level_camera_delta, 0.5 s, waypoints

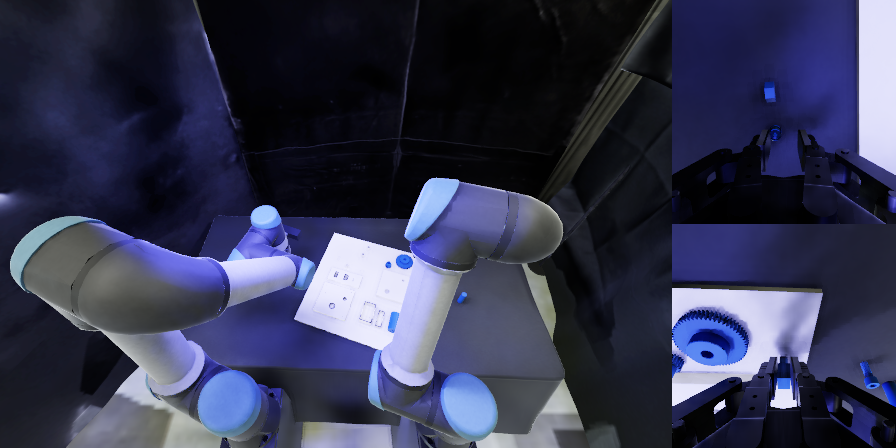R 286 895 574, -16 85 -50, 95 0 -30, 13. L -196 879 551, 4 100 3, 91 -3 -42, 26. Camera 932, -2 76 65, 100 2 0

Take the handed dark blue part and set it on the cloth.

R486477497501508500487 L593441487525571470501
